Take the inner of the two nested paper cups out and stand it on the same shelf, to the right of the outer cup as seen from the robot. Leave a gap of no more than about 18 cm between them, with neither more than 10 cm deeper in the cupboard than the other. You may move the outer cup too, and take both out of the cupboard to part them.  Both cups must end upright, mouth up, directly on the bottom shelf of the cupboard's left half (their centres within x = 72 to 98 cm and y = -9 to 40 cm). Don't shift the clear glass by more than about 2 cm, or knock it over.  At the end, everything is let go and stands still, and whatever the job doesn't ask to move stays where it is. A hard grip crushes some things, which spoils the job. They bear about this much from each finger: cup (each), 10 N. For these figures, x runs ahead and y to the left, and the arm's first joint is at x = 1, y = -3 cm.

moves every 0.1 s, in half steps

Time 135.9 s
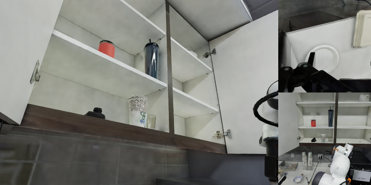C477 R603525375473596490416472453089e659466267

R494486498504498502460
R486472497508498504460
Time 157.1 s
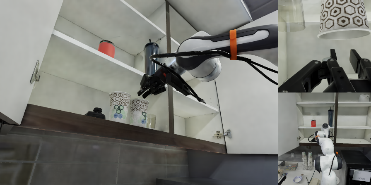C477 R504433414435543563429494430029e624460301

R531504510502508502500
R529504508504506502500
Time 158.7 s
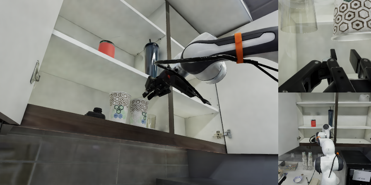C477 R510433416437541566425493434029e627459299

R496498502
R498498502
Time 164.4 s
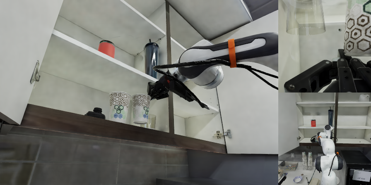C477 R511435421437542566426493433004e625460301

R552490409501494490497
R544500403502492492497
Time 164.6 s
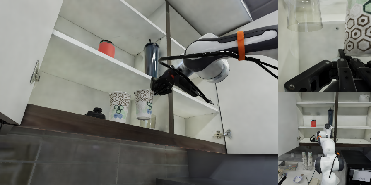C477 R514432416436542565427494432004e629459298

R526510398502490492497
R510518397502486492497
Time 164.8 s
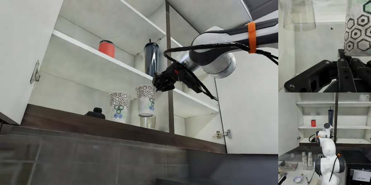C477 R515430409435542563429494430004e632458294

R496520398502486492497
R480522401502484492497
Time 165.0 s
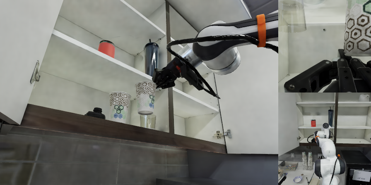C477 R513430401433542561431494428004e635458292

R468522408502482494497
R461520414502482494497
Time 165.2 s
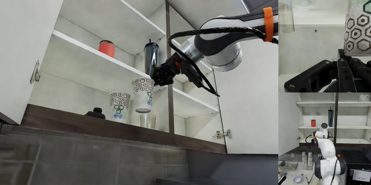C477 R509431394431543558434495425004e636458290

R451520423502482494497
R442516431502482496497
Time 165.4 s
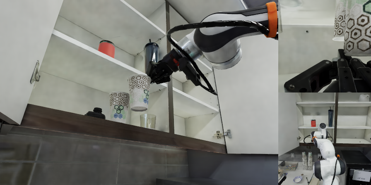C477 R505431389428543555437495422004e636458290

R436514436502480496497
R425512453502482496497
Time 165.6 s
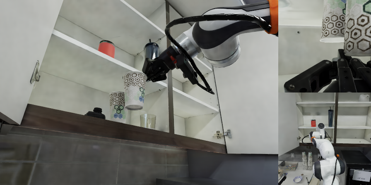C477 R501432383427543552440495420004e635458290

R414508467502482496497
R404504478504484498497
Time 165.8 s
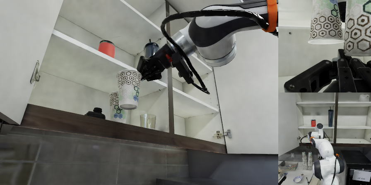C477 R495433380425544549443496418004e633458291

R397502490504486498497
R392502499504486498497
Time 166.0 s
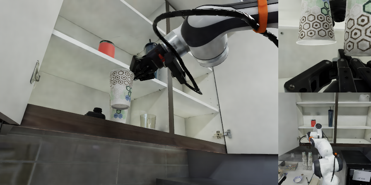C477 R488434379424544547446496416004e629459293

R392500505504488500497
R390500511504488500497
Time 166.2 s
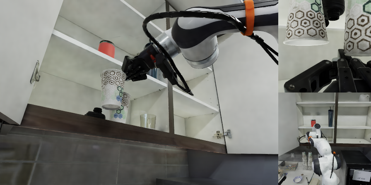C477 R481434379423544545448495415004e623459297

R389500513504490500497
R395498514504490498497
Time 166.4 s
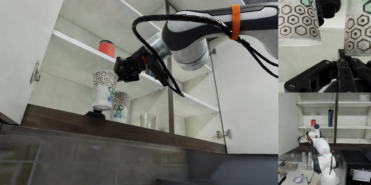C477 R474435380421544543449495414004e618461300

R401498514506492498497
R411496514506494498497
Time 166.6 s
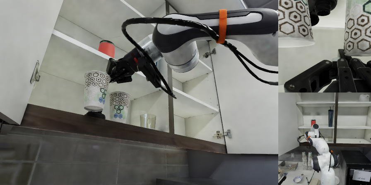C477 R467436381421544542451494413004e612463304

R423496513508494498497
R442494510508496498497
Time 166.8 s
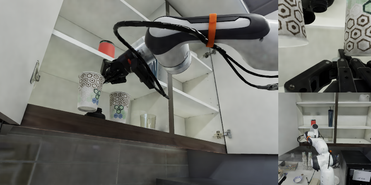C477 R462436382420544541452494413004e607465306

R452498507508496498497
R460502504506496496497
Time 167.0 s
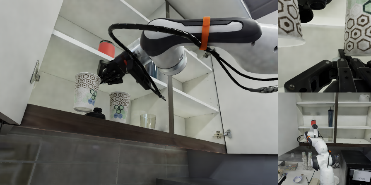C477 R459436382420544541452494412004e604466308

R466504502506498496497
R472504500508498496497
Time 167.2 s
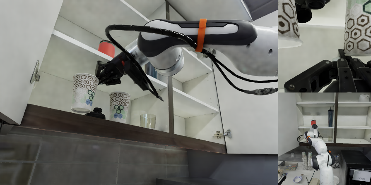C477 R457437383420544540453494412004e602468309

R480508497508498496497
R486512495508498496497
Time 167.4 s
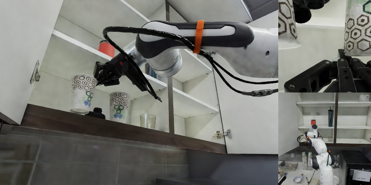C477 R456438383420544540453494412004e601468310

R490514495508498498497
R492514495508498498497
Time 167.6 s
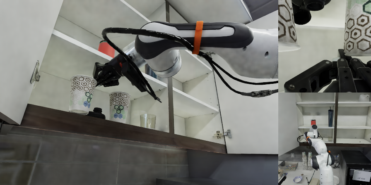C477 R456438383420544540453494412004e601468310

R494518492508498498497
R494514492508498498497
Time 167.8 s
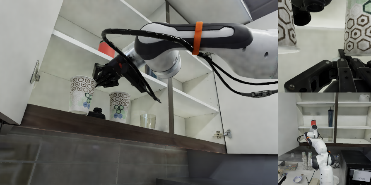C477 R456439384420544540453494412004e601468310

R496512492508498498497
R498508492508498498497
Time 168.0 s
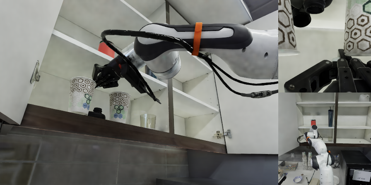C477 R456440384420545540453494412004e601468310

R498506492508498498497
R498504492508498500497
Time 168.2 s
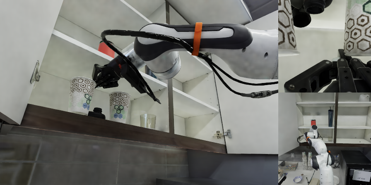C477 R455440384420545540453494412004e601468310

R498504492508498500497
R500506492508498498497
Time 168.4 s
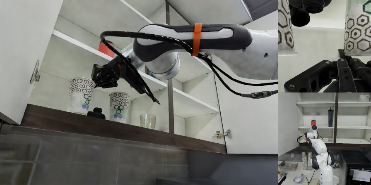C477 R455440383420544540453495412004e600468310

R502504494
R506502496
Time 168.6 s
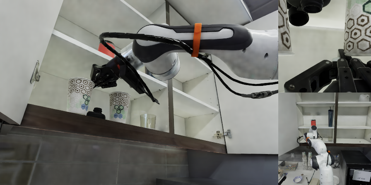C477 R454440383419543541454497411004e601468309

R508502498
R506502500
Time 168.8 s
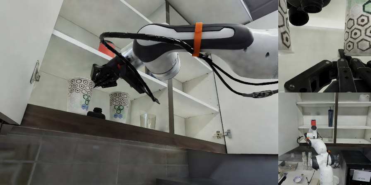C477 R455440382420543541454497411004e601468309

R506502502
R502502502
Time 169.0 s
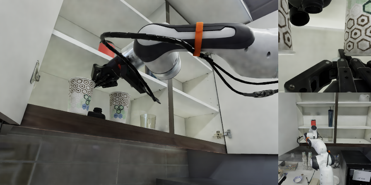C477 R455440382420543541454498411004e601468309

hold
hold
hold
